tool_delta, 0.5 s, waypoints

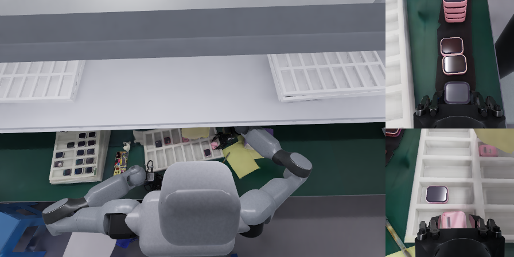R 118 1313 434, -46 88 -10, -24 -1 97, 58. L -203 1325 186, 40 92 1, 0 1 -100, 50. Camera 1343, -2 92 39, 100 2 0

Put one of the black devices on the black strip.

R498497509501499501480 L499500502500500500515
